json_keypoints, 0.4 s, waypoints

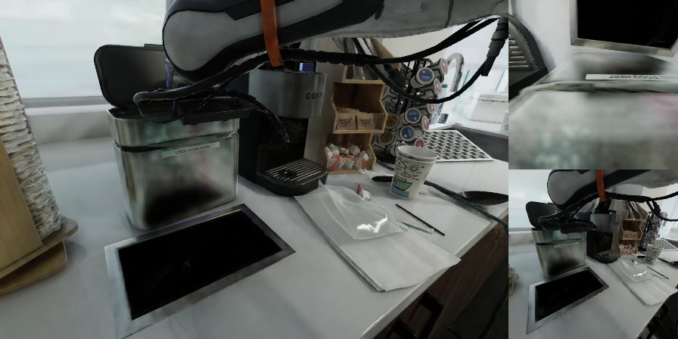R 782 301 91, 19 1 -98, -5 100 0, 32. Camera 284 482 320, 73 -53 -42, -57 -82 5
{"arm": {"points": [758.4, 299.9, 208.4, 783.1, 274.5, 90.8, 780.3, 326.8, 90.6]}}

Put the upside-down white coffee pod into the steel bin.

{"arm": {"points": [762.3, 296.0, 209.0, 787.5, 259.7, 91.2, 782.3, 335.3, 91.2]}}
